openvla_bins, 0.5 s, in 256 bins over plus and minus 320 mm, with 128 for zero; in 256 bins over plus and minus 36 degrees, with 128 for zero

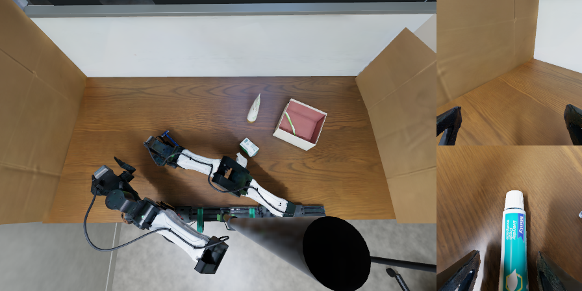R -293 32 921, -54 -7 84, 53 -80 28, 50. L -413 84 674, -71 -63 31, 70 -67 24, 92. Camera 903, 0 -33 -95

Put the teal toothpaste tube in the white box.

126 128 131 128 127 128 142 128 128 128 128 128 128 255
